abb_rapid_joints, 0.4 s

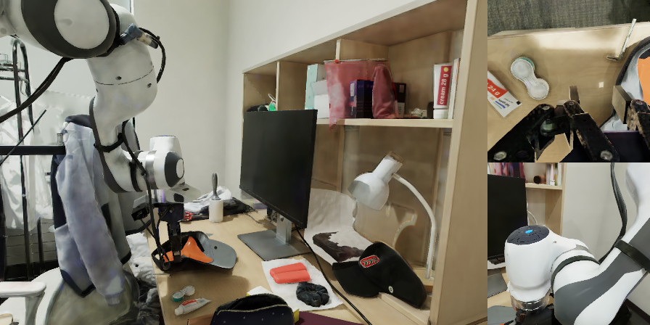R joints -4 33 33 -119 -39 146 74, 518 282 83, 9 -3 -100, 27 96 0, 40. Camera 234 -495 472, 54 83 -14, 84 -55 2
MoveAbsJ [-4.2,33.3,32.7,-119.2,-39.5,146.5,74.0], vmax, fine, tool0;
g_MoveTo 39.6;

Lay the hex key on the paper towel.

MoveAbsJ [0.3,30.6,33.6,-123.5,-37.8,147.4,85.4], vmax, fine, tool0;
g_MoveTo 40.1;
